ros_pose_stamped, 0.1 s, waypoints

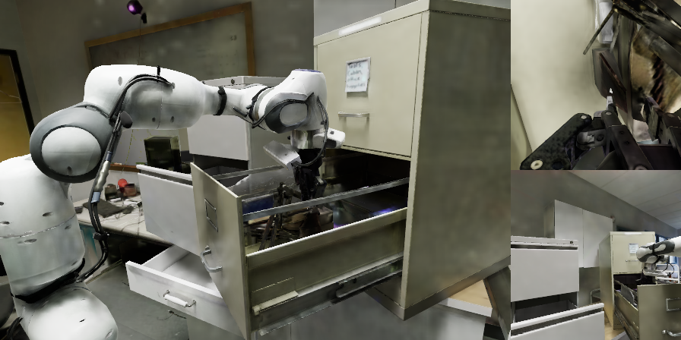R 526 -261 308, 18 7 -98, 58 79 16, 35. Camera -168 -551 589, 81 54 -24, 54 -84 -5
pose: {position: {x: 0.5256, y: -0.2610, z: 0.3084}, orientation: {x: 0.314, y: 0.945, z: 0.061, w: 0.073}}
gripper: {position: 0.0345}

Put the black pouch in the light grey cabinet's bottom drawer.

pose: {position: {x: 0.5299, y: -0.2626, z: 0.3017}, orientation: {x: 0.333, y: 0.936, z: 0.071, w: 0.084}}
gripper: {position: 0.0351}
